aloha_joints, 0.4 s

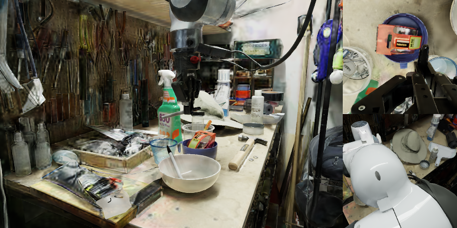R joints 8 11 -21 -112 4 122 -9, 573 -127 151, -4 1 -100, 12 99 0, 11. Camera 306 488 266, 46 -87 -19, -89 -46 -2
[0.139, 0.192, -0.375, -1.956, 0.066, 2.128, -0.164, 0.13]

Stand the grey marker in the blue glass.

[0.143, 0.344, -0.336, -1.711, 0.068, 1.898, -0.188, 0.00]
